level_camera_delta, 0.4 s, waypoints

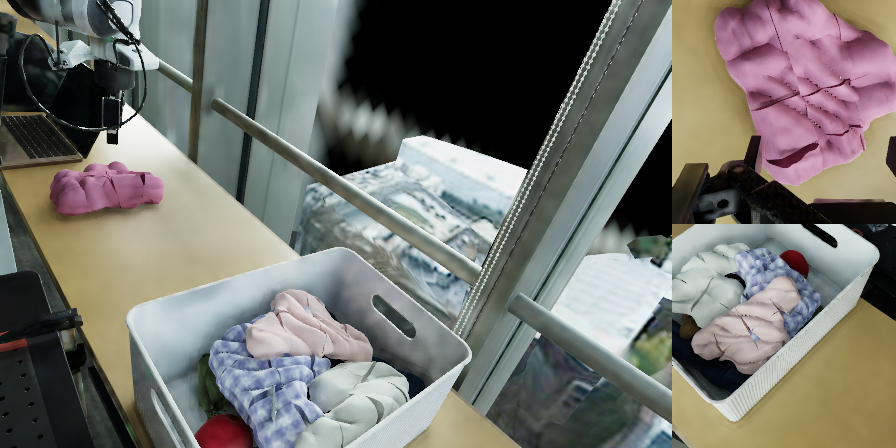R -413 396 911, -5 100 2, -32 -3 95, 88. Camera 554, 11 48 87, 97 -22 0

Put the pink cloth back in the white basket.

R495511514498503495501
